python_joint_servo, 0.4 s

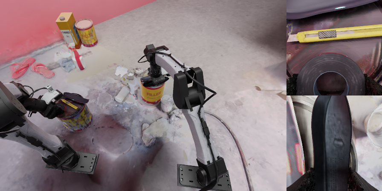R joints 28 147 133 -67 10 90, 482 -55 224, 22 -8 -97, -88 -45 -16, 38. L joints 51 94 49 -38 25 78, 232 452 223, 39 -18 -90, -49 -87 -3, 72. Camera -84 -40 868, 57 7 -82, 12 -99 0
right.servo_j([0.489, 2.564, 2.324, -1.168, 0.178, 1.577])
right.gripper.move(0.038)
left.servo_j([0.887, 1.634, 0.847, -0.655, 0.429, 1.365])
left.gripper.move(0.072)

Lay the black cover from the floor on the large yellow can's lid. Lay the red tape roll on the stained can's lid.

right.servo_j([0.487, 2.568, 2.297, -1.130, 0.171, 1.574])
right.gripper.move(0.028)
left.servo_j([0.873, 1.673, 0.850, -0.647, 0.419, 1.343])
left.gripper.move(0.061)
